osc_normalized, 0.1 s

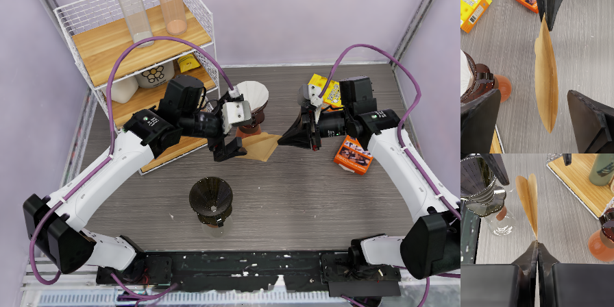R 252 -95 266, 5 96 -26, 100 -7 -7, 2. L 254 3 287, 18 -86 -47, -98 -10 -19, 72. Camera -179 6 958, 50 3 -87, -1 -100 -4

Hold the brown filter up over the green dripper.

[0.000, 0.000, 0.000, 0.000, 0.000, 0.000, 1.00, -0.003, 0.013, 0.008, 0.008, 0.033, -0.009, -0.68]
